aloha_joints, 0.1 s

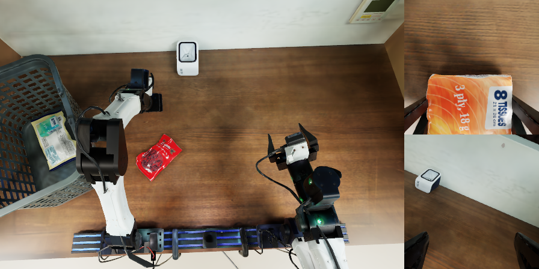R joints 2 25 16 1 -6 -19, 272 -215 247, 98 15 -14, 20 -92 33, 79. L joints -5 126 85 -25 -3 -4, 493 215 21, 39 1 -92, 3 -100 0, 71. Camera 34 17 895, 35 0 -94, -3 -100 -1
[-0.087, 2.197, 1.479, -0.442, -0.045, -0.077, 0.74, 0.040, 0.432, 0.275, 0.009, -0.111, -0.332, 0.82]

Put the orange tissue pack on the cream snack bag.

[-0.088, 2.197, 1.479, -0.442, -0.046, -0.077, 0.64, 0.040, 0.432, 0.275, 0.009, -0.111, -0.332, 0.83]
